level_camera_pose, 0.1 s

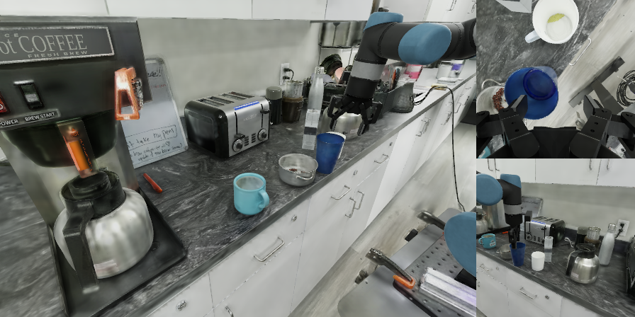R 328 272 658, -10 99 3, 97 10 -24, 70. Camera 425, -1 49 87, 100 2 0
R582568415490599503597510476070

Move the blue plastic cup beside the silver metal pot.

R582572414490599503597510476038
